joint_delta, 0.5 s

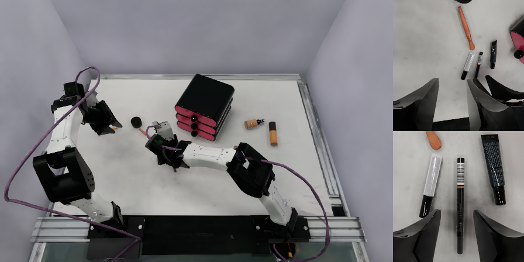R joints 63 126 92 -23 26 33, 289 130 48, 62 25 -74, 37 -93 0, 40. L joints 16 95 80 -55 22 -19, 352 332 164, 42 -27 -87, 41 -79 45, 38. Camera -147 7 965, 51 0 -86, 0 -100 0

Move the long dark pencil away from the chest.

R497504488507499496499 L500500500500500500501
